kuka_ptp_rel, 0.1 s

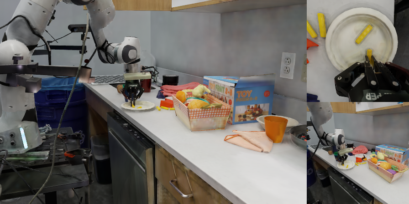R joints 3 28 25 -118 -19 143 -44, 520 276 18, 0 0 -100, -100 9 0, 12. Camera 90 -1118 372, 36 91 -23, 93 -37 0

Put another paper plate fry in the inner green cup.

PTP_REL {A1 -0.47, A2 -1.29, A3 0.60, A4 -0.42, A5 0.83, A6 -0.83, A7 -0.39}
GRIP(0.0)
